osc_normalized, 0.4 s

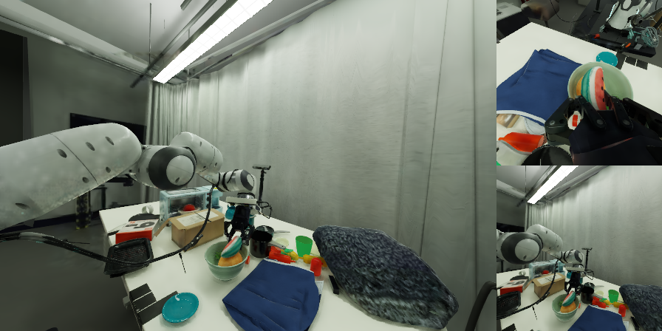R 589 54 99, -60 -34 -72, -50 87 1, 46. Camera 178 -393 449, 73 68 -4, 69 -73 3

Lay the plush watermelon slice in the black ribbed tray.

[0.000, 0.000, 0.008, -0.004, -0.002, -0.002, 0.89]
